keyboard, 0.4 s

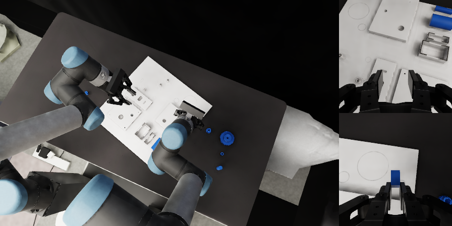R 99 1055 253, 29 84 45, 86 -3 -51, 11. L -160 1003 316, 53 82 -22, -38 0 -92, 35. Camera 1130, 0 97 24, 100 0 0

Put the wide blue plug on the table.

R> a38 f8 w14 k5 q20 j1 x11
